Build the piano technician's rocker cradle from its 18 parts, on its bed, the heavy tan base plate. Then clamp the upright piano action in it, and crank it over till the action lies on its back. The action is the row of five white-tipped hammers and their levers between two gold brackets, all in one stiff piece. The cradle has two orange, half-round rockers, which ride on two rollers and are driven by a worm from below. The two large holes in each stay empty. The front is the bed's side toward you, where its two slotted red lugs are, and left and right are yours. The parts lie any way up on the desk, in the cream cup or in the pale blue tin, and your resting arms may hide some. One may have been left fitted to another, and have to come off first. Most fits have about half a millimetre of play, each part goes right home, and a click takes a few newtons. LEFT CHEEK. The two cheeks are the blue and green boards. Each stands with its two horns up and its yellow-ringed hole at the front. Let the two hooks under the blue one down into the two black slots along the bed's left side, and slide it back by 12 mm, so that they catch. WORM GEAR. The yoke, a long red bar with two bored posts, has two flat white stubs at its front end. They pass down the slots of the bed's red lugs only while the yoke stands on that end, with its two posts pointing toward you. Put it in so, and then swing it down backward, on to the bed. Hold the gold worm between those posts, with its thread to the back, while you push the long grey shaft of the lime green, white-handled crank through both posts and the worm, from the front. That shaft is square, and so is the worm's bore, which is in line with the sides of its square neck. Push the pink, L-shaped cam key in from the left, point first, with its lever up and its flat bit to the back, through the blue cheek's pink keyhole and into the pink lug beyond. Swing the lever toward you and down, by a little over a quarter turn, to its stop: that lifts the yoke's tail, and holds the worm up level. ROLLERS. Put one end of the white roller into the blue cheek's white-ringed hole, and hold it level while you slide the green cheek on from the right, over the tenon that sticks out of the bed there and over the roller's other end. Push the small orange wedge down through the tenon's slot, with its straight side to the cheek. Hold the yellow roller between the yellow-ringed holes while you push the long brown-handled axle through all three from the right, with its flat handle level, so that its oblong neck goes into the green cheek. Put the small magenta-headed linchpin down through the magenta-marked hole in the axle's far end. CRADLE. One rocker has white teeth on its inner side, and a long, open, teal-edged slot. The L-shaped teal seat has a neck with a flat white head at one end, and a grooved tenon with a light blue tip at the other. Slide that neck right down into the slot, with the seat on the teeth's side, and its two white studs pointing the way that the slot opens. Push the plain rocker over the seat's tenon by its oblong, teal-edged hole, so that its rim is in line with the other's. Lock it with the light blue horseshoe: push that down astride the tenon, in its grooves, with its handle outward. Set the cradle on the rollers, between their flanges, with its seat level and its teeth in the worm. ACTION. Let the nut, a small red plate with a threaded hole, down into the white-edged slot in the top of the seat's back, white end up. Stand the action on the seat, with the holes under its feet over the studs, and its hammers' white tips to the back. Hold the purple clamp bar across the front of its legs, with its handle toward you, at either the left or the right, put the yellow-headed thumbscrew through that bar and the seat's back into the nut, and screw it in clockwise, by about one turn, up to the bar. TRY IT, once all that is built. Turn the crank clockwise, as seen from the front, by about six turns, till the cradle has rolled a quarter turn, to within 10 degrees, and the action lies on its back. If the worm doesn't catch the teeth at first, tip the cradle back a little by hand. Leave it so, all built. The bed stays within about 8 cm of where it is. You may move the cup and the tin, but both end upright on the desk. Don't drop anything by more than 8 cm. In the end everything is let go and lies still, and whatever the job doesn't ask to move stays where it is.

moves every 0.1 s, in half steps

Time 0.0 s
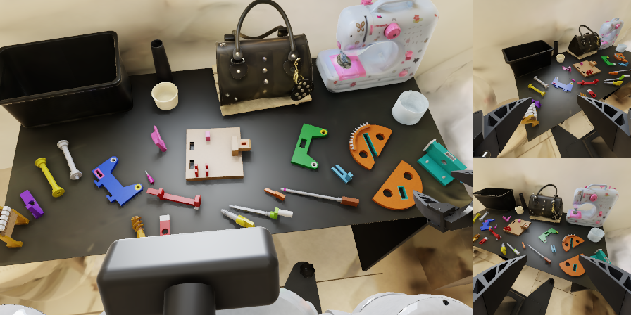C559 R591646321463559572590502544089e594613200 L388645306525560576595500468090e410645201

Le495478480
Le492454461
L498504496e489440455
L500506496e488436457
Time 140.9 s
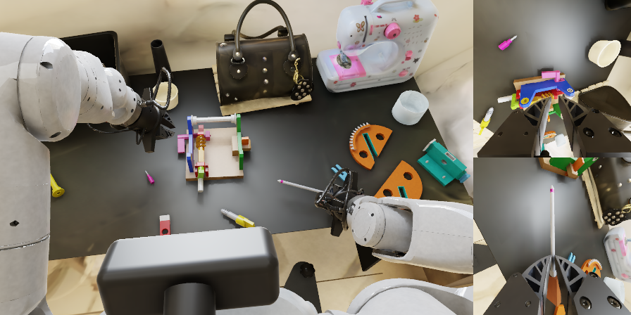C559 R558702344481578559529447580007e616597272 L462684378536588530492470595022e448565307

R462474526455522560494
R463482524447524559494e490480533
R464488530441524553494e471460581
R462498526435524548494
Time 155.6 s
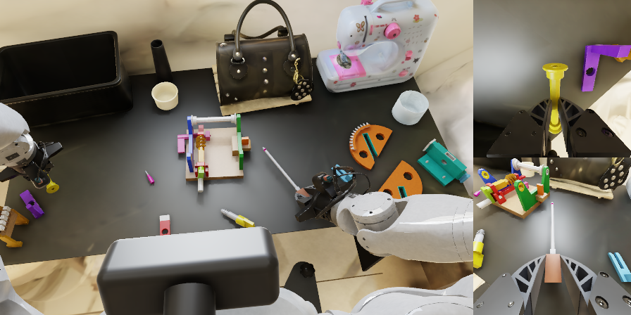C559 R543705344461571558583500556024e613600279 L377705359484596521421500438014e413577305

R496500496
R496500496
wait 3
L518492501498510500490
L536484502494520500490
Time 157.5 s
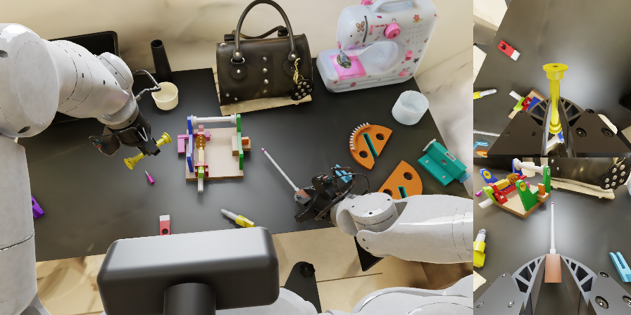C559 R542705344461571558583500556024e613600279 L453685364513599508432503573014e445561305

L636484512505570490490
L636492508507570490490
L630502505507568490490
L624508505507564490490
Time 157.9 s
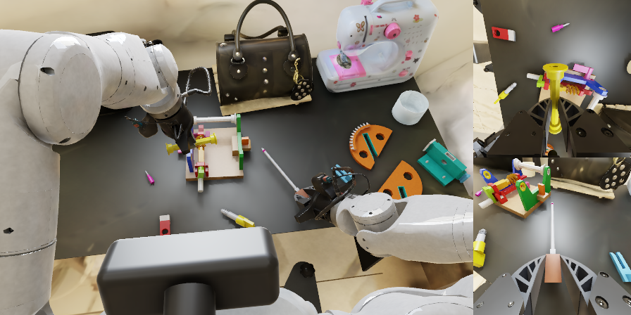C559 R542705344461571558583500556024e613600279 L479683366522597504476502597014e454564306

L590520501504546492490
L560530497502528494490
L528530496500512498490
L514522495e483518511
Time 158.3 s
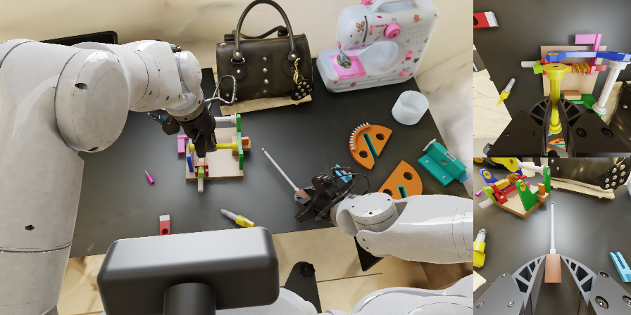C559 R542705344461571558583500556024e613600279 L489688366525597502494500600014e458570308

L504512498e479510509
L506504498
L504502498
L504500498
L504500498
L504500498
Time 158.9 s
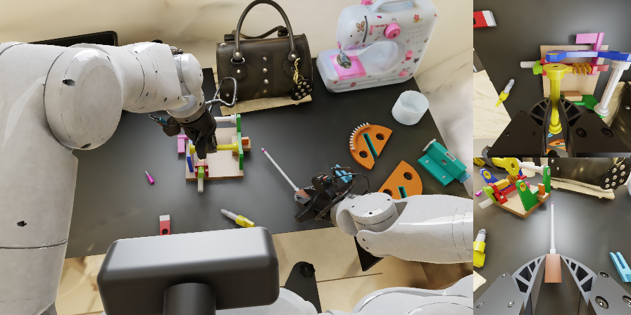C559 R542705344461571558583500556024e613600279 L489689366525597502494500600014e455571309

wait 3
L500502498
L500504498
L498508498
L498510498
L498512498e484508505
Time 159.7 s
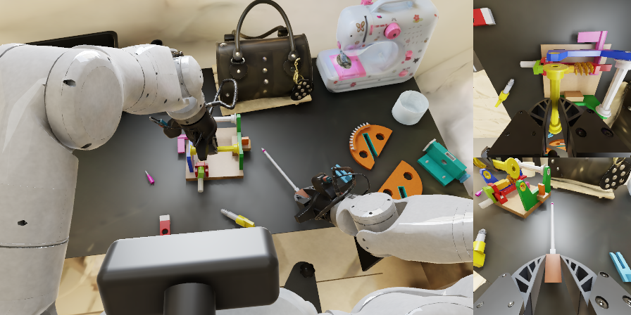C559 R542705344461571558583500556024e613600279 L489690366525597501494500600014e455571310

L496512500e482508507
L500512500
L500512502
L498510500
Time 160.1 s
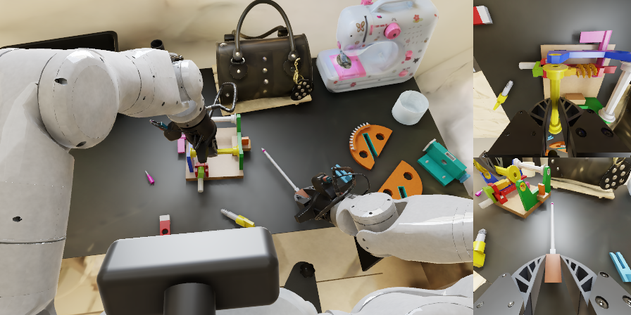C559 R542705344461571558583500556024e613600279 L489692366526597501494500600014e453573311

L498508500
L498504502
hold
hold
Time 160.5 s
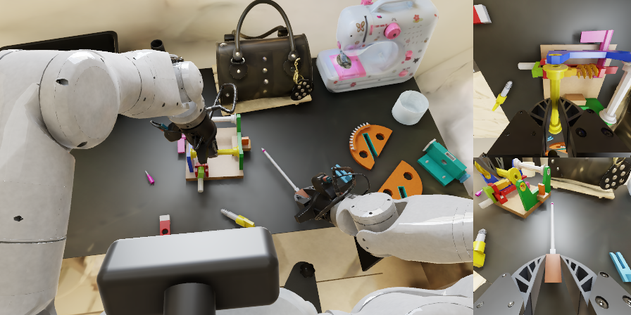C559 R542705344461571558583500556024e613600279 L489693366526597501494500600014e453574311

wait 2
L498504500
L498506500
L500510500
L500512500
L500514500
